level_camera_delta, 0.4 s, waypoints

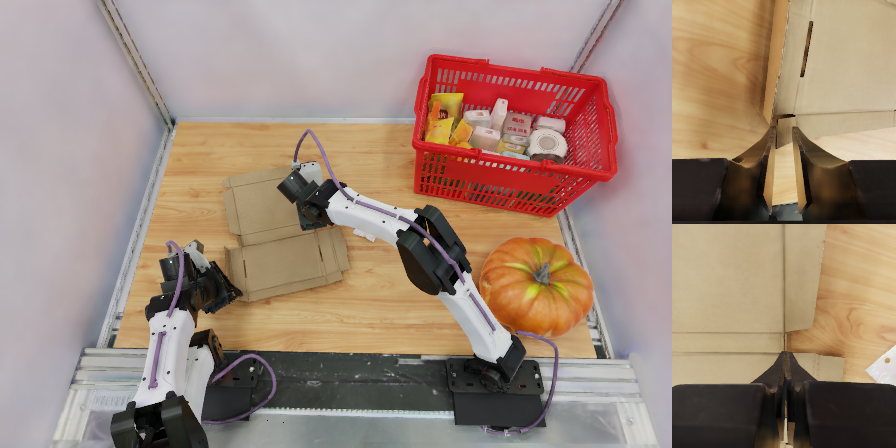R -72 904 532, -12 83 54, 98 0 22, 1. L -256 917 341, 20 81 56, 82 -45 36, 16. Camera 952, -1 87 50, 100 2 0

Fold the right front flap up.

R500500500500500500499 L506488505499502498484
